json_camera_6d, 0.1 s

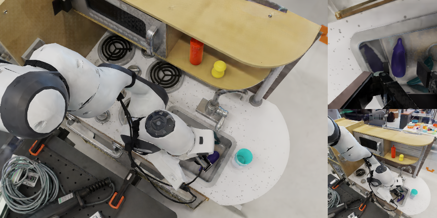R 118 161 1082, 36 38 85, -61 -59 52, 46. Camera 1078, 0 -35 -94
{"arm": {"position": [0.118, 0.161, 1.082], "rotation": [-0.705, 0.709, -0.023, -0.613, -0.592, 0.523], "gripper": 0.046}}

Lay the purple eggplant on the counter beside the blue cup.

{"arm": {"position": [0.118, 0.162, 1.089], "rotation": [-0.703, 0.711, -0.005, -0.596, -0.585, 0.550], "gripper": 0.047}}
